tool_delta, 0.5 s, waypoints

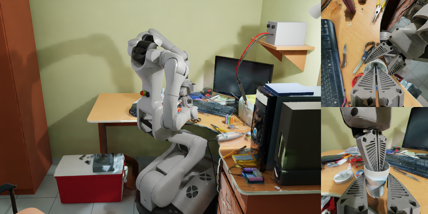R 195 796 2074, -4 35 94, 100 0 4, 78. L 196 773 2069, 8 99 -7, -67 0 -74, 3. Base. Camera 848, 0 34 94, 100 0 0

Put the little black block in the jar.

R500501500500500500460 L501501500499500500515 B500500500
